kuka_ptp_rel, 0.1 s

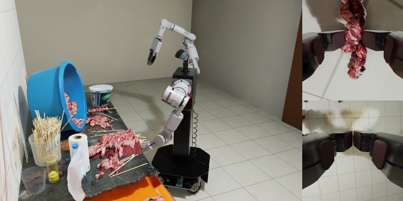R joints 63 48 141 66 -57 96 -17, 444 -467 1038, 34 4 -94, 48 -86 14, 17. L joints 64 96 -70 -25 -7 43 11, 422 365 18, 13 -7 -99, -48 -88 0, 21. Torso joints 20. Base. Head -5 62. Camera -287 2174 1640, 24 -91 -34, -97 -26 0

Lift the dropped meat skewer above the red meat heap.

L: PTP_REL {A1 0.86, A2 -0.29, A3 0.00, A4 -2.42, A5 0.25, A6 1.52, A7 -0.19}
L: GRIP(20.9)
